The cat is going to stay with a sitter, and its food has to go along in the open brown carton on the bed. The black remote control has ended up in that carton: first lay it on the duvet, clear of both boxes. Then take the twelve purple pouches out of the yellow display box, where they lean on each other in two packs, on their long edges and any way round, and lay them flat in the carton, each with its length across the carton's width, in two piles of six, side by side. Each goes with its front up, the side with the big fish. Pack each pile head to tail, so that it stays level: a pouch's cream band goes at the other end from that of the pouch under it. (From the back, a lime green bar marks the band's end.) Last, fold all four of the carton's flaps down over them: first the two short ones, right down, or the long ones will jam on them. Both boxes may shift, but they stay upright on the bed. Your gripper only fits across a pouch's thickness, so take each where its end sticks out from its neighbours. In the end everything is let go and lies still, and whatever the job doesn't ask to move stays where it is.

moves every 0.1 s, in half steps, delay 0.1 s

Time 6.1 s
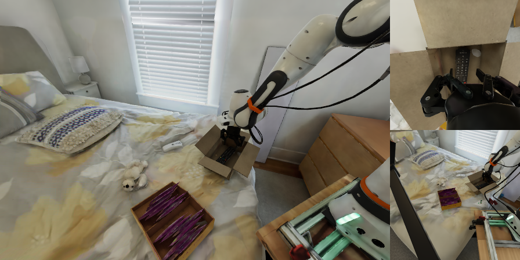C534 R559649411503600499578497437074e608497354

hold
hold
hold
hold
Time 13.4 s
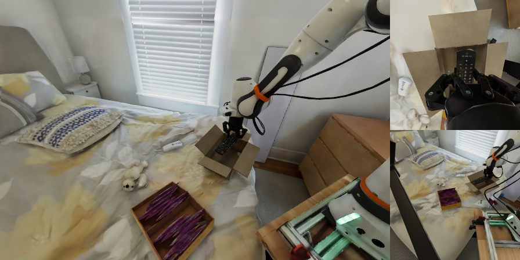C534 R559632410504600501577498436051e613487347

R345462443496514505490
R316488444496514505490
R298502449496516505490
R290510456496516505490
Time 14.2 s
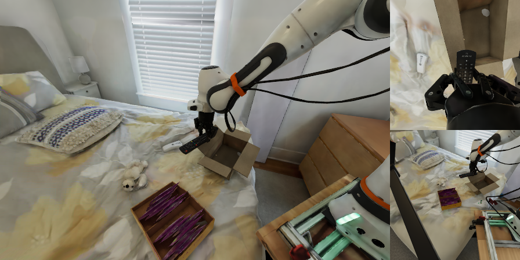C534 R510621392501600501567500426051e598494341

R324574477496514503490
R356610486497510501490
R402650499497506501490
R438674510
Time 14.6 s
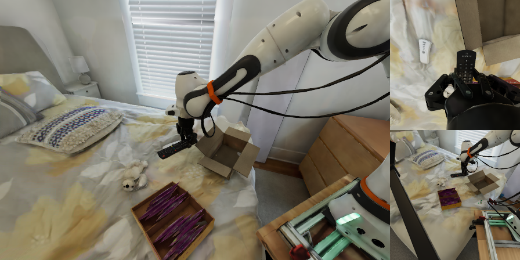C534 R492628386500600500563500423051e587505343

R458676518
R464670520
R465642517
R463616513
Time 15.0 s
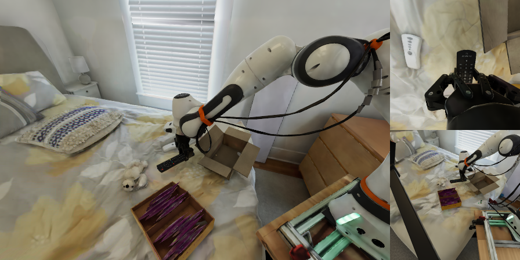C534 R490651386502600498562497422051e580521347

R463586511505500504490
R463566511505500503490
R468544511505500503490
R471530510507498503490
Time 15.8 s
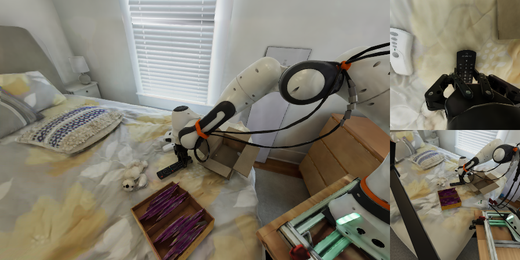C534 R488663387501600498562498422051e577532348

R482518505
R486516502
R490510502
R496504500
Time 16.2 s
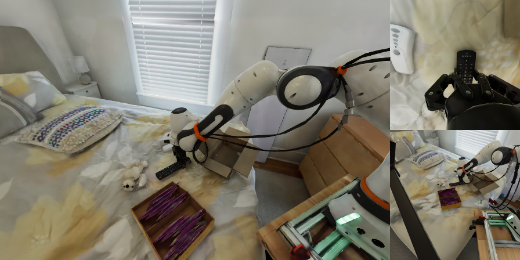C534 R486665388501600500563500422051e576534347

R500504500
R503504499
R504504497
R504504497
R504504497497502501521
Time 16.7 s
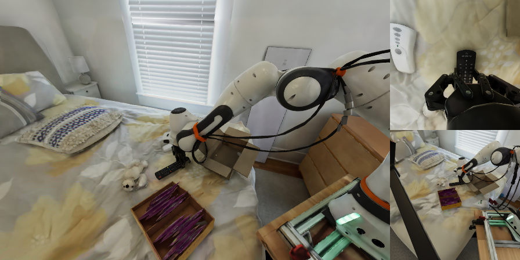C534 R485665388500600501563500422051e575535347

R504504497497502501521
R504504497497502501521
R504502497497500501515
R501494498500500500505
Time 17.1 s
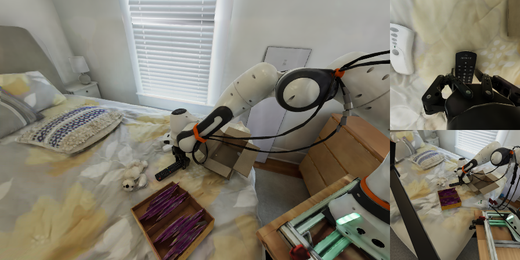C534 R485667388500600500562500422070e575535347

R500490500
R500488500
R500488500
R503490499
R504492497
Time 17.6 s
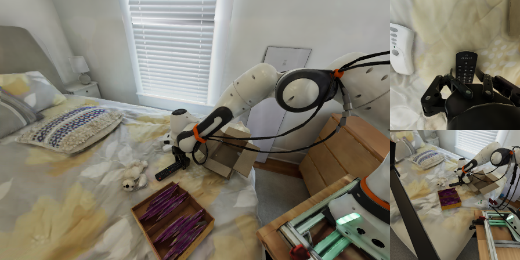C534 R485667388500600500562501422072e575536347

R504494497
R506496496
R506482496
R507466495
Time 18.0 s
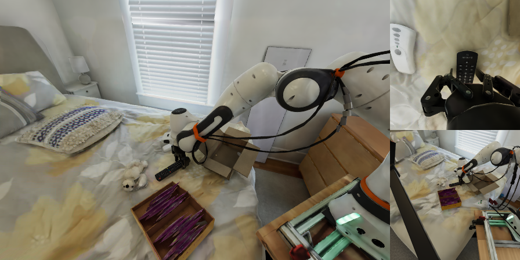C534 R484666389499600501562501422072e575535347

R508424493
R510384489
R504354464497498501500
R500338440495498502500
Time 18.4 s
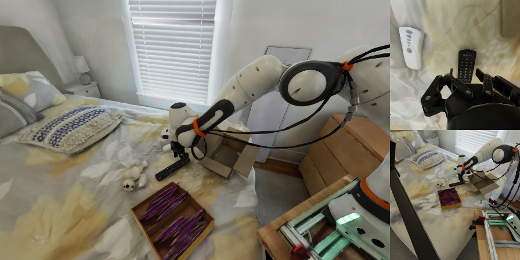C534 R483656389499600502563502422072e577529346

R493356395494498508492
R487380361492498512492
R483412334493496514489
R477436322496496518495
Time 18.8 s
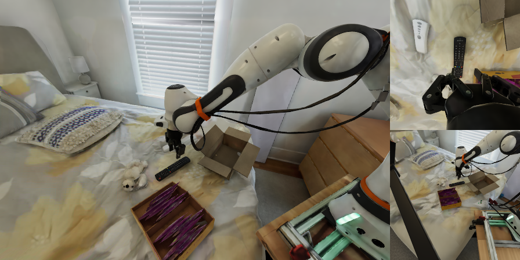C534 R477633373492600499564504423063e581512341

R472448320497496521491
R468450322497496521495
R466446326497496521491
R464442331496494522495
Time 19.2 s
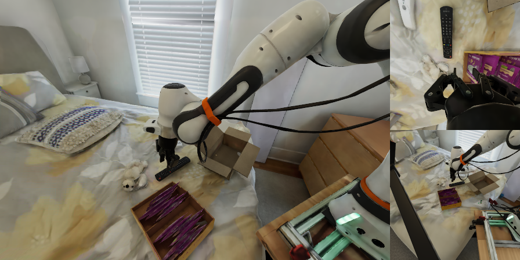C534 R470625346482598496566509425053e583503333

R462442335496494522491
R462442339496494522495
R466450359496496518492
R470458379497496516500
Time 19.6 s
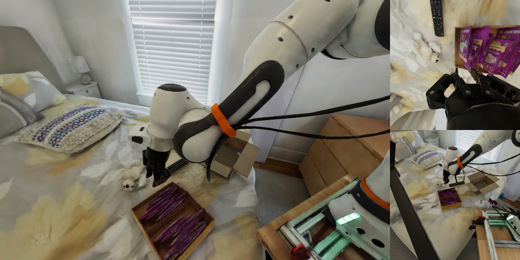C534 R463617321472596493567514427044e583499325

R478470416498498513500
R484478446499500511500
R493488474499500506500
R497494492
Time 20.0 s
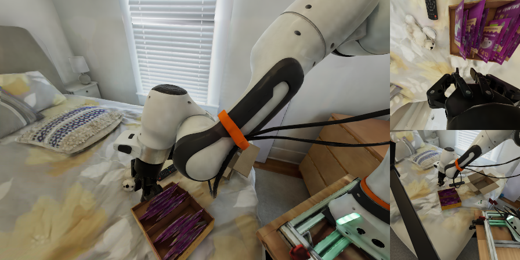C534 R460613309468594491567516428041e583497321

hold
hold
R510502511504502500500
R520506523507502495500
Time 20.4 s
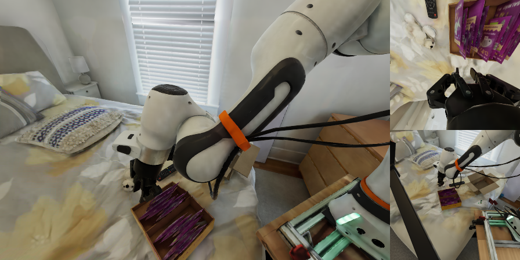C534 R460613309468594491567516428041e583497320

R549522559519506485500
R574534591528508474500
R600546619539510465500
R614552631544510459500
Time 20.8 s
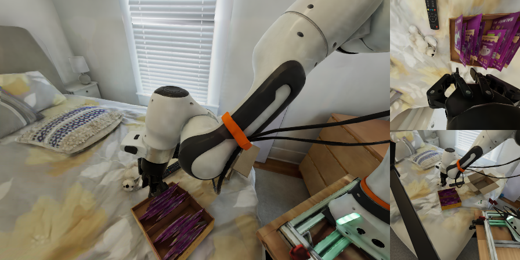C534 R468618320477597501566517427041e584496320

R618554633545510457500
R617556630544510459500
R589568601535508468500
R564580573527506475500
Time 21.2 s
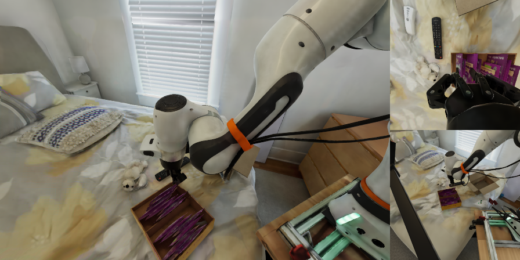C534 R484626337495598519566518427041e584495318

R532576540518502486500
R511570519511500490500
R496546509509500495500
R486526506507498499500
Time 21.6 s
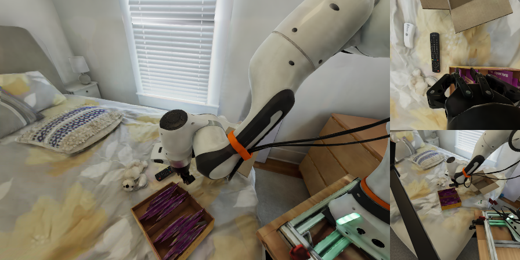C534 R492636343504597526565517426041e582498318

R479512507506498501500
R478508509506498501500
R477508511506498501500
R480508510506498501500
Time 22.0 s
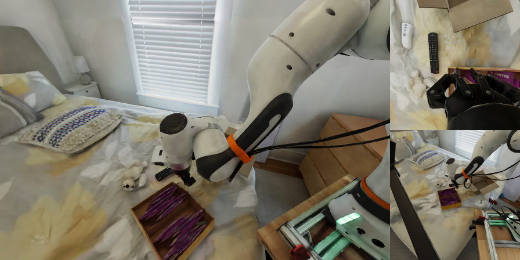C534 R492636343504596526565517426041e581499318

R481510507
R487510505
R492508503
R498504504
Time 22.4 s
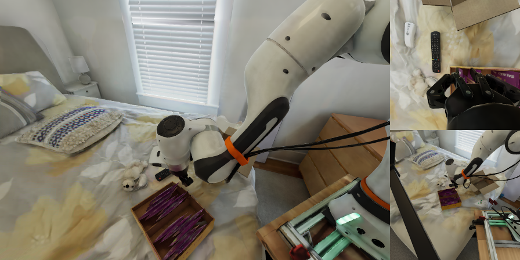C534 R490638343503596528566519427041e579501317

hold
R504496502
R504494500
R505494498
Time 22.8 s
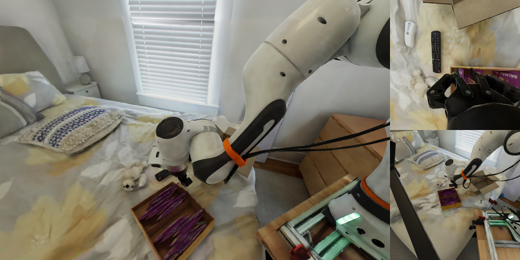C534 R489638344503596529566519427041e579501317

R505496498
R505496498
R505496498
R504496497
R504494497
R504494497
R504496497
R504496497
R504498497
R504500495
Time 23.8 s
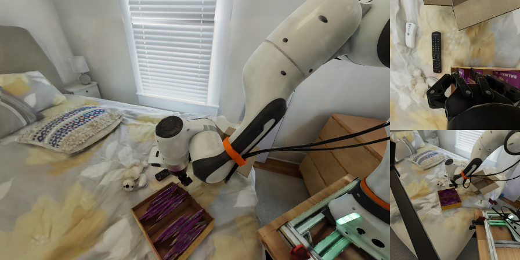C534 R489637344504596529565520427041e579501317

R504500495
R504502497
R505500498
R504500500
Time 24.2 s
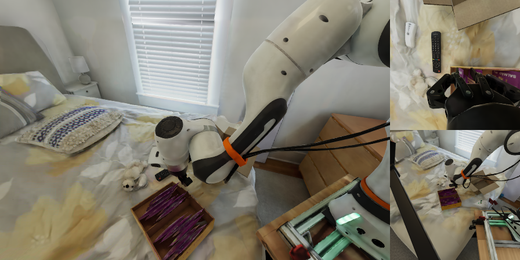C534 R489637344504596529566519427041e579501317

hold
hold
hold
hold
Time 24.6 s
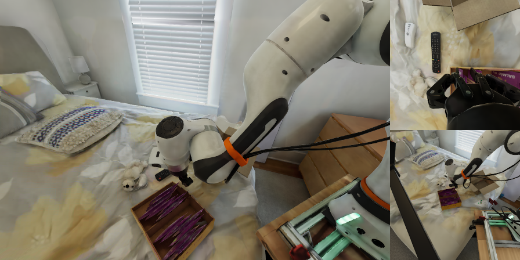C534 R490637344504596529566519427041e579501317

hold
R496512503
R493522505
R488536507
R485550508
R480560510
R472564511
R467554513
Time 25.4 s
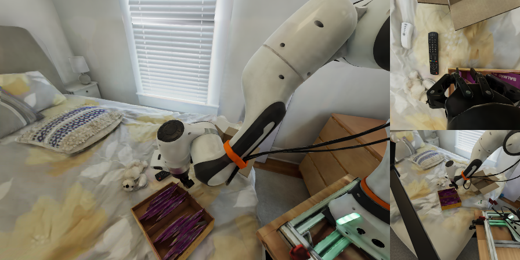C534 R492642343506596528566518427041e578503318

R464546514
R458530522
R452516530
R452510535500498504480
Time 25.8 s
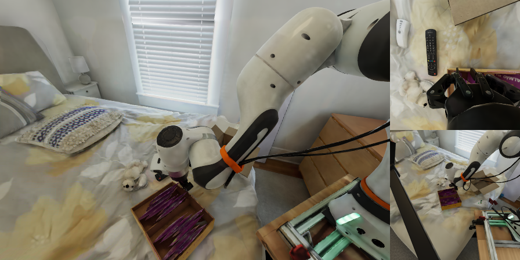C534 R490645344505596528565518426041e576506319

R454508535500498504480
R464512529499496502482
R471516519500496500493
R465518499
